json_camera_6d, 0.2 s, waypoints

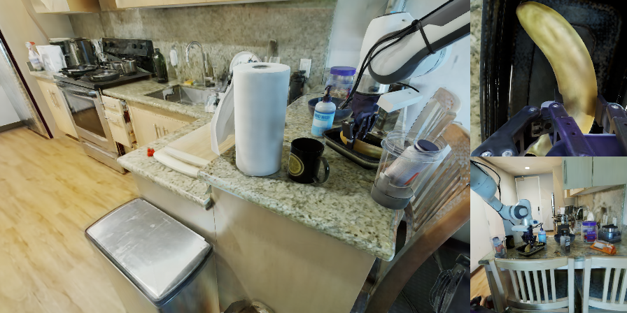R 376 -41 716, 3 85 52, -88 28 -39, 33. Camera 381, -2 -85 -52
{"arm": {"position": [0.376, -0.041, 0.716], "rotation": [0.482, 0.446, -0.754, -0.876, 0.278, -0.395], "gripper": 0.033}}

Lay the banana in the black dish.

{"arm": {"position": [0.376, -0.026, 0.723], "rotation": [0.480, 0.461, -0.746, -0.877, 0.260, -0.404], "gripper": 0.033}}
